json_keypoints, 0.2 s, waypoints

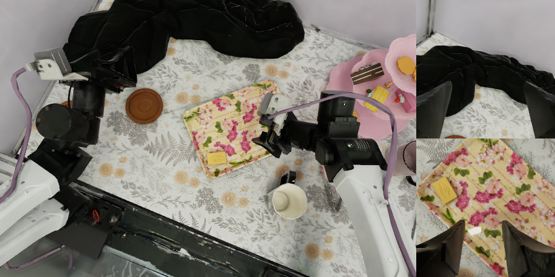R 338 -58 140, 5 82 -57, 100 -5 1, 45. L 351 299 258, 96 26 10, 20 -90 39, 86. Camera 153 2 765, 19 8 -98, 36 -93 0
{"right": {"points": [332.1, -156.6, 208.9, 305.1, -56.6, 140.2, 370.0, -59.8, 140.7]}, "left": {"points": [236.1, 268.1, 245.5, 362.1, 251.2, 278.3, 340.8, 346.9, 237.4]}}

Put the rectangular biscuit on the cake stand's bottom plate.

{"right": {"points": [334.9, -130.5, 176.9, 274.5, -42.2, 113.5, 337.4, -24.2, 112.5]}, "left": {"points": [236.2, 268.1, 245.6, 362.1, 251.2, 278.4, 340.8, 346.8, 237.5]}}
